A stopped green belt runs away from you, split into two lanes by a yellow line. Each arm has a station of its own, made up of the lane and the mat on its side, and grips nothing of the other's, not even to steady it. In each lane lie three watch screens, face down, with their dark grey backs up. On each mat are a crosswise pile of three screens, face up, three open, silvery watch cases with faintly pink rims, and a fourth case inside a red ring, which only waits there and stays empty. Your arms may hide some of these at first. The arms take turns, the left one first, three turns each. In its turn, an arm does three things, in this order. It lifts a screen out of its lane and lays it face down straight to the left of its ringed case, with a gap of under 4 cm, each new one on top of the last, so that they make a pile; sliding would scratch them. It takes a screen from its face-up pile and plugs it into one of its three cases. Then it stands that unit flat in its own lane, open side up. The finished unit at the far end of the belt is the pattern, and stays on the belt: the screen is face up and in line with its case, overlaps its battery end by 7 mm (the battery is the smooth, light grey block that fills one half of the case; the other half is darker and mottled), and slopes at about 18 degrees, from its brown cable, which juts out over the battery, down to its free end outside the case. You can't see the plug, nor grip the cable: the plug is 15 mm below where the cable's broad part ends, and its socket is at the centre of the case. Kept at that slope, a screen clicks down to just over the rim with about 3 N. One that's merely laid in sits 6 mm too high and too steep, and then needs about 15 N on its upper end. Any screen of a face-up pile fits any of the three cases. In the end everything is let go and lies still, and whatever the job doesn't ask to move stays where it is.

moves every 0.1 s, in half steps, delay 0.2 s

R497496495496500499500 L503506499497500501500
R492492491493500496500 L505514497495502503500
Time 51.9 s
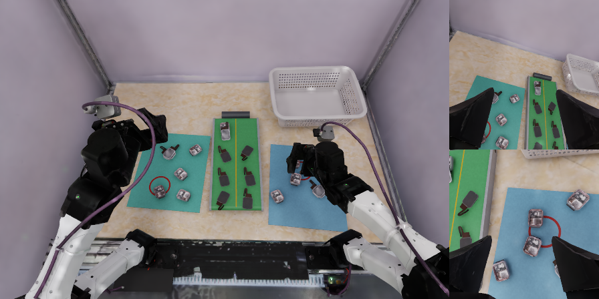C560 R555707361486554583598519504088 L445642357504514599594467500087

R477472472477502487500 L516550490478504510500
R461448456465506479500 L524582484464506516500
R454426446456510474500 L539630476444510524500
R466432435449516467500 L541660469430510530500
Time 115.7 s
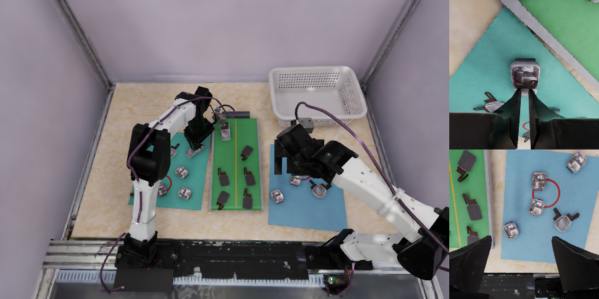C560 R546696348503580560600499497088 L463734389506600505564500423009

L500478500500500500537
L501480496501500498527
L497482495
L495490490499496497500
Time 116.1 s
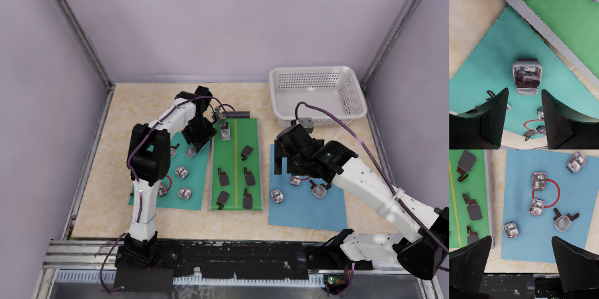C560 R546696348503580560600499497088 L463733390505600506564502423046

L490492486497496497500
L490500486494496498500
L490506486494496498500
L493506487494496498500
L496512486492496498500
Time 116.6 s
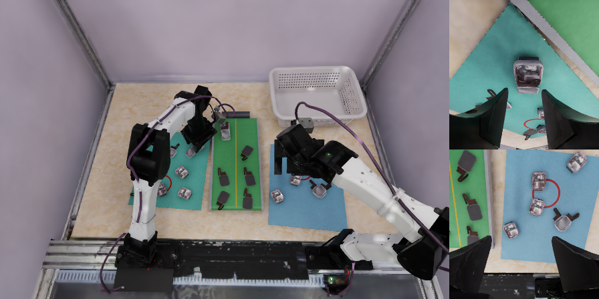C560 R546696348503580560600499497088 L462733390504600506564501423046

L496518486492496500500
L498522487492498500500
L498526487490498499500
L497520489492498500500
L497514489494498498500
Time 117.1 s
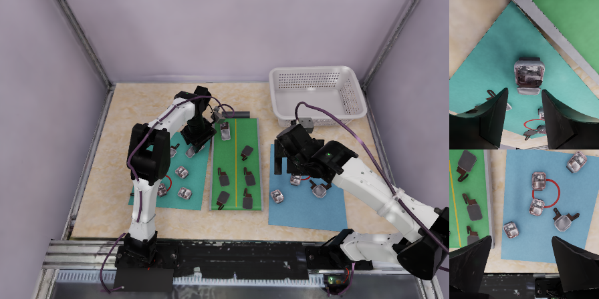C560 R546696348503580560600499497088 L462734389504600505564501424046

L499508491495496496500
L499506491
L499506491
L499504491
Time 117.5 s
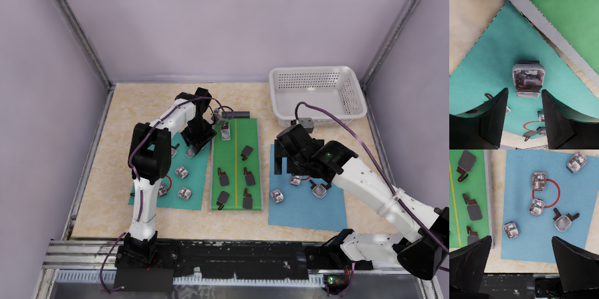C560 R546696348503580560600499497088 L462736389504600503564500424046

L499506491
L500504492
L502502494
hold
hold
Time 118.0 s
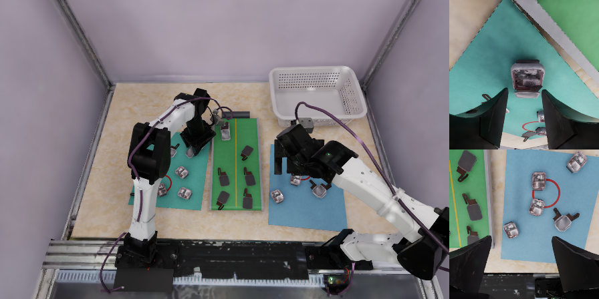C560 R546696348503580560600499497088 L461737388505600501565498424046

hold
hold
L500498500502500501472
L500498500502500501472
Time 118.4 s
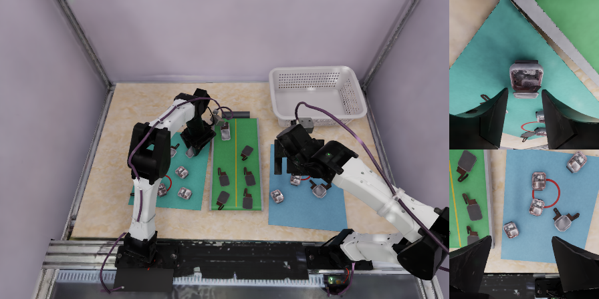C560 R546696348503580560600499497088 L462737388505600501566497425046

L499498502502502501480
L499498502502502501486
L499488502502502501486
L499478502502502501486
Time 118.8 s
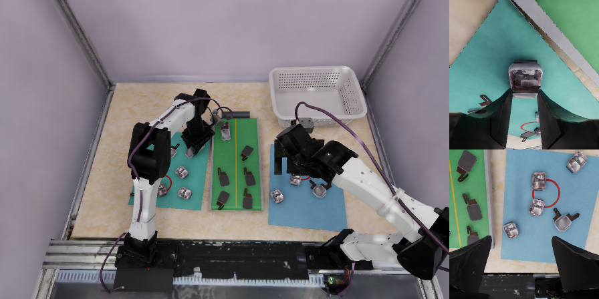C560 R546696348503580560600499497088 L462737388505600501566497425033

L499454502
L499430502
L505406504502498501490
L511392505504494501490
L535402494501472503490
L554422481497452503490
L587452469490424505490
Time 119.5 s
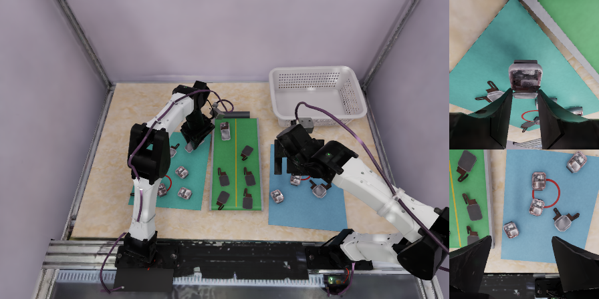C560 R546696348503580560600499497088 L463725390506600503569498427033

L616484459485404508490
L623516455481394509490
L617530453480388511490
L583532461484406512490
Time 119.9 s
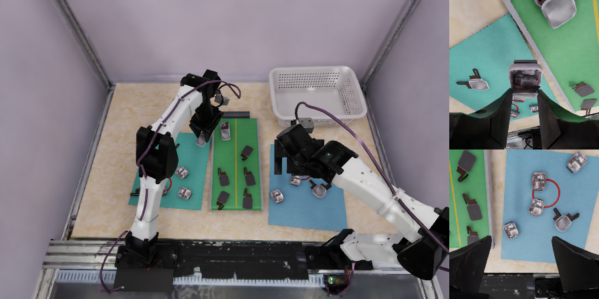C560 R546696348503580560600499497088 L476718389507600504587496451033

L558530476491424510490
L526530485495450509490
L511534493500470508490
L504538495500484508490
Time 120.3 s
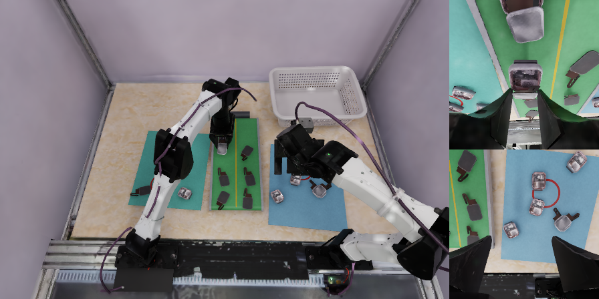C560 R546696348503580560600499497088 L490724384504600498600496491033

L504530501505494506490
L508514509510498503490
L508508509510500503490
L506498508510502501490
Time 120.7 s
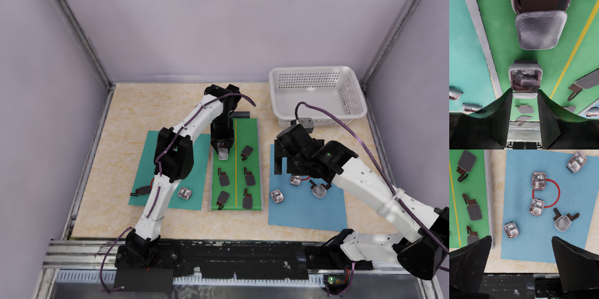C560 R546696348503580560600499497088 L490731382501600494600499501033

L506498508510502503490
L506496508510502503490
L506496508508502502490
L506496508508502502490
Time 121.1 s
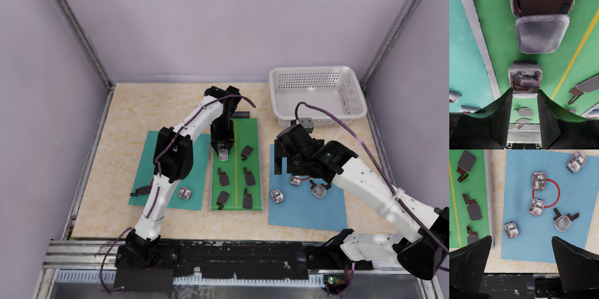C560 R546696348503580560600499497088 L490731382502600495600498502033

L506496508508502502490
L506496508508502502490
L506496508508502502490
L506496508506500500490
L506496508
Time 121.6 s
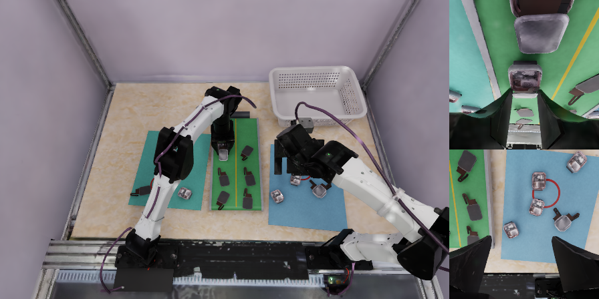C560 R546696348503580560600499497088 L490731382500600496600500501033

L504496508
L506496508
L504496508
L504496508
L504496508
L504496508
L504496508
L505498506
L505498506
L503498503
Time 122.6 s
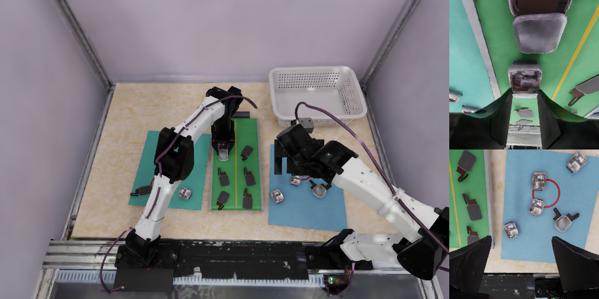C560 R546696348503580560600499497088 L491731382499600497600501501033

L499498497
L496498492
L494496492
L494496492
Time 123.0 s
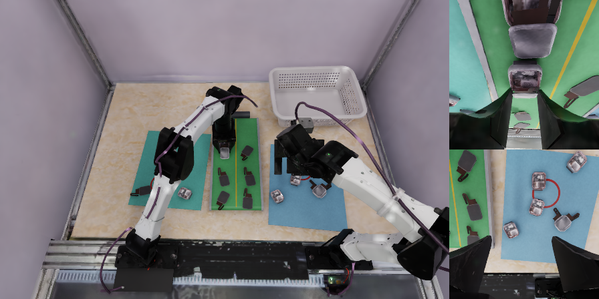C560 R546696348503580560600499497088 L492731384501600500600499502033

L494498492
L494498492
L494498492
L493498487494502505490
L491500481492502506490
L491500482492502506490
L493500483492502504490
L495500484492502504490
L495500484492502504490
L492500485492502504490
L492500485494502505490
L492500485494502505490
L494500486494502505490
L494500486494502505490
L497500489
hold
L505502504
L505502506
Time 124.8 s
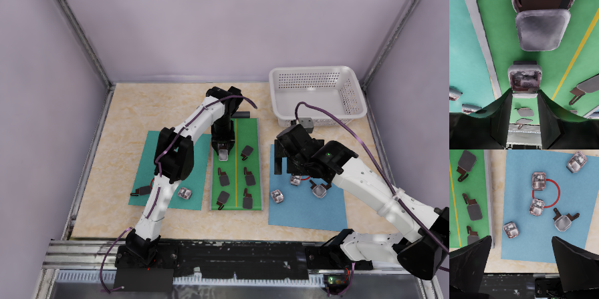C560 R546696348503580560600499497088 L490731381499600496600501502033

L504502508
L504502508
L502502507
L503502505
L503502505
L501502504
L501502504
hold
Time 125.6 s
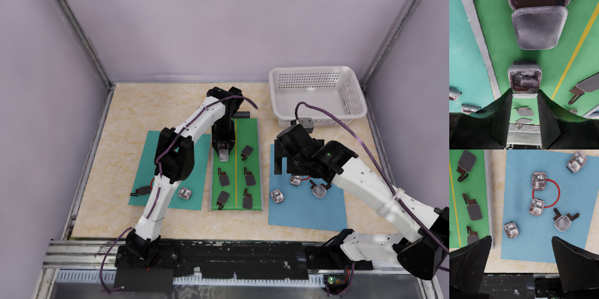C560 R546696348503580560600499497088 L491731381499600496600501501033

hold
hold
hold
R500500500500500500461 L500500500500498500523
R500500500500500500461 L500500500498498499523
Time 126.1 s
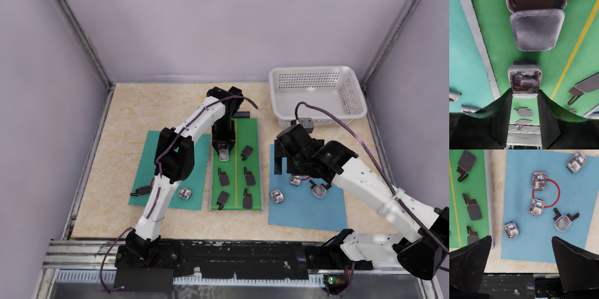C560 R546696348503580560600499497088 L491731381499600497600501501033

R500500500500500500471 L500500500498498499520
hold
L497494497
L495486494
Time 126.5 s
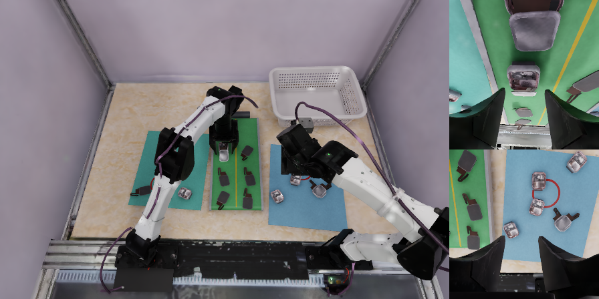C560 R546696348503580560600499497049 L491730382500600498600500501055

L495464494
L494448492
R496500505499502502500 L488438486494500505500
R493500508497504501500 L480440477494500506500
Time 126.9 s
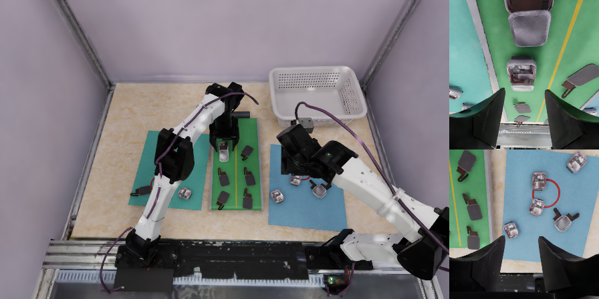C560 R546696348503580560600499497049 L492726383502600500600498501055

R473504533495514503500 L452462445497498510500
R451504556492522506500 L430476424503498509500
R425516586491536510500 L401478400521498507500
R416532602488546511500 L398456416550500495500
